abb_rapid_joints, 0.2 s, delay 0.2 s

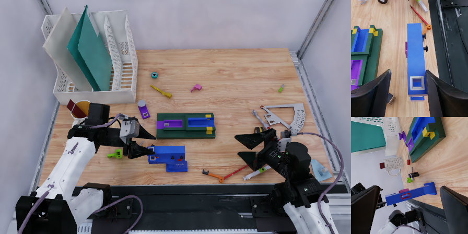R joints 12 2 8 -25 -20 78, 176 -173 132, 79 52 -32, -22 -24 -94, 83. L joints -6 55 37 -43 76 65, 161 129 180, 0 -98 -21, -100 1 -6, 43. Camera -200 51 920, 53 0 -85, -1 -100 -1
T_ROB_R: MoveAbsJ [12.0,2.1,7.6,-25.1,-20.3,78.4], vmax, fine, tool0;
T_ROB_R: g_MoveTo 83.4;
T_ROB_L: MoveAbsJ [-6.4,55.0,36.7,-43.0,76.1,65.1], vmax, fine, tool0;
T_ROB_L: g_MoveTo 43.4;

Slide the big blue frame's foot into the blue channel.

T_ROB_L: MoveAbsJ [-9.1,53.2,34.2,-38.5,72.4,57.6], vmax, fine, tool0;
T_ROB_L: g_MoveTo 43.1;
